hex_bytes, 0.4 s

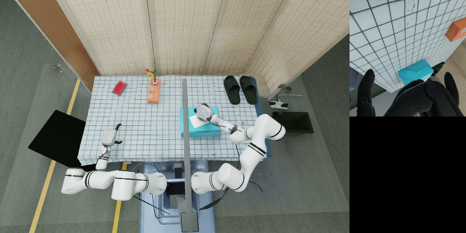R 201 1053 466, 11 97 23, -89 0 45, 105, tips -30 65 141, -36 157 141, -34 81 86, -46 80 70, -60 81 55. L -360 1124 343, 68 65 35, -1 -47 88, 102, tips 38 66 139, 46 159 140, 45 79 82, 56 80 66, 68 77 50. Camera 1276, 0 92 38, 100 0 0

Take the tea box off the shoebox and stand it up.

86B801960802807801000800800800800800800800800800800800800800800800800800800800800800000800800800800800800800800800800800800800800800
